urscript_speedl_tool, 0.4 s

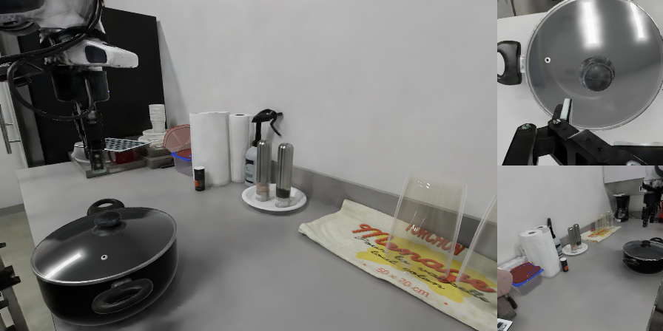R -272 146 437, -2 100 1, -59 -2 81, 88. Camera 402, 0 31 95, 100 -2 0

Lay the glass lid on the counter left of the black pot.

speedl(in_tool([-0.002, -0.003, 0.024, 0.00, 0.00, 0.00]), a=5)
rq_move(0)
